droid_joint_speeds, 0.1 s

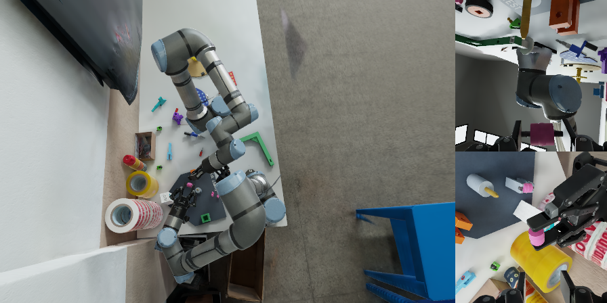R joints 7 -65 -127 -91 45 -13, 289 -7 268, 73 -6 -69, 63 46 63, 39. L joints -86 -110 -103 -131 49 -17, 327 22 205, -67 -71 -21, 74 -67 -11, 44. Camera 219 244 1429, -11 -24 -96, -91 42 0

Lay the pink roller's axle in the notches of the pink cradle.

[0.02, -0.04, 0.00, 0.01, -0.04, 0.01, 0.54, -0.02, -0.06, 0.06, -0.06, 0.00, -0.02, 0.96]
